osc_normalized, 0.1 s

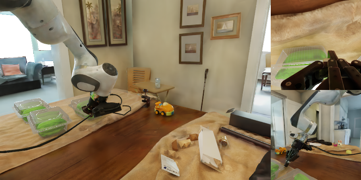R 579 343 70, 1 63 -78, -100 4 2, 0. Camera 201 -448 435, 64 72 -27, 75 -66 -2

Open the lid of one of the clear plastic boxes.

[-0.001, 0.018, 0.011, 0.000, 0.000, 0.000, 1.00]
